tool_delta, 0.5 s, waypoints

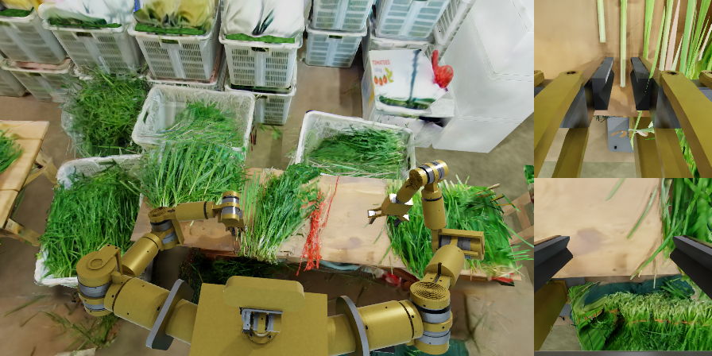R 520 1254 512, 2 100 -3, 99 -2 -12, 91. L -102 1393 516, 0 100 1, 100 0 -6, 17. Camera 1420, 2 86 50, 100 -3 0

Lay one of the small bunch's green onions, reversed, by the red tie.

R500500500 L501500503500500500499
